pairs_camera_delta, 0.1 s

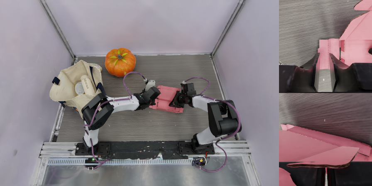R 215 77 1042, -39 4 92, 85 40 34, 0. L 78 42 1023, 25 -24 94, 97 8 -24, 19. Camera 962, -2 -50 -87

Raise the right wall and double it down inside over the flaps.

R: position x=+7 y=+12 z=+4 rotation rx=-2.5 ry=+2.1 rz=-0.6 | L: position x=-8 y=+10 z=+15 rotation rx=-0.9 ry=-1.6 rz=+0.4 grip=-1
